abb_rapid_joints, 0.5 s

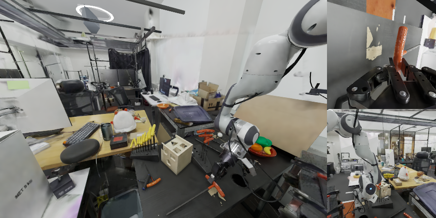R joints 6 56 -8 -122 101 126 -86, 433 118 58, 14 73 -67, 16 65 75, 17. Camera 324 529 564, 71 -61 -35, -65 -76 1
MoveAbsJ [6.1,56.0,-8.4,-122.3,100.6,125.5,-86.2], vmax, fine, tool0;
g_MoveTo 16.7;

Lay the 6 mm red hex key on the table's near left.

MoveAbsJ [4.7,60.8,-7.4,-118.5,103.3,124.2,-88.6], vmax, fine, tool0;
g_MoveTo 0.4;
